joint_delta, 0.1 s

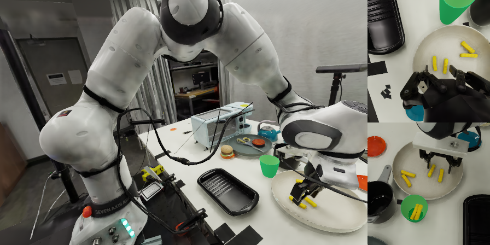R joints -11 43 -16 -106 36 137 47, 546 -236 35, 1 23 -97, 99 -17 -3, 70. Camera 61 -420 504, 40 86 -32, 87 -46 -16

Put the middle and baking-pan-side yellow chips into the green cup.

R490513515503527525490501
